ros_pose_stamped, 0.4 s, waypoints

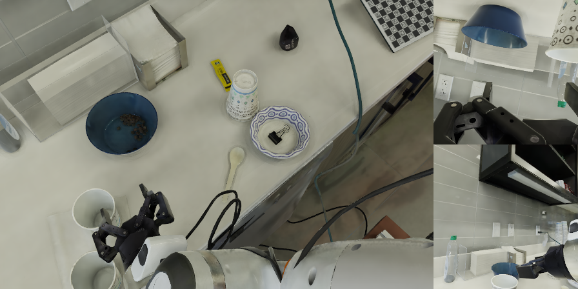R 463 220 170, 90 -22 -37, 15 97 -19, 84. Camera 165 233 882, 34 -29 -89, -64 -77 0
pose: {position: {x: 0.4626, y: 0.2198, z: 0.1705}, orientation: {x: 0.011, y: 0.828, z: -0.125, w: 0.546}}
gripper: {position: 0.0840}

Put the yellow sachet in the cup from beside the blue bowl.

pose: {position: {x: 0.5526, y: 0.0818, z: 0.1392}, orientation: {x: 0.055, y: 0.925, z: -0.132, w: 0.352}}
gripper: {position: 0.0838}
